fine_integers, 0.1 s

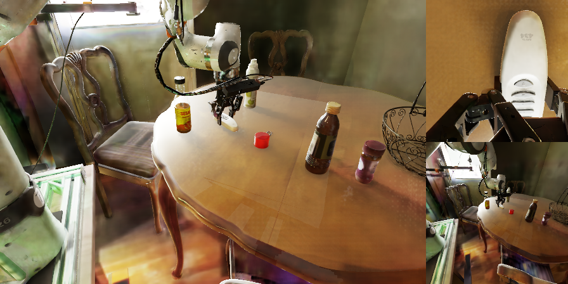R 578 385 18, 0 0 -100, -99 -16 0, 49. Camera 227 -393 481, 30 78 -55, 93 -36 0
57796,38465,1769,23870,-20389,-41,4893

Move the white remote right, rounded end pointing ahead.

58421,36819,4893,26933,-16075,-19,829
